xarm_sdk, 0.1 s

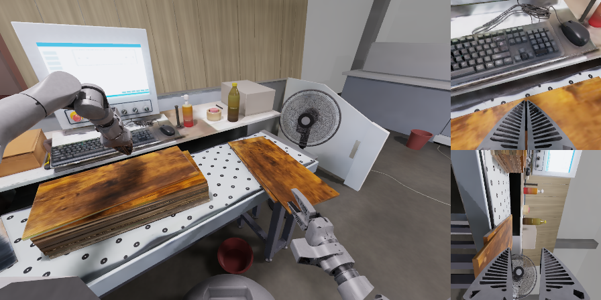R 239 -231 122, 98 19 4, -4 1 100, 59. L 472 447 178, 51 14 -85, 28 -96 1, 0. Base. Camera -223 23 615, 85 -1 -53, -1 -100 0
right.set_servo_cartesian([238.9, -230.7, 122.0, 87.8, 1.1, 101.1])
right.set_gripper_position(420)
left.set_servo_cartesian([471.5, 446.9, 178.1, 179.5, -32.2, 16.3])
left.set_gripper_position(0)
base.move(0.0, 0.0, 0.0)

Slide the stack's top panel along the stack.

right.set_servo_cartesian([238.9, -230.7, 122.0, 87.8, 1.3, 101.1])
right.set_gripper_position(426)
left.set_servo_cartesian([474.3, 451.1, 171.9, 179.5, -32.5, 16.4])
left.set_gripper_position(2)
base.move(-0.1, -0.2, 0.0)
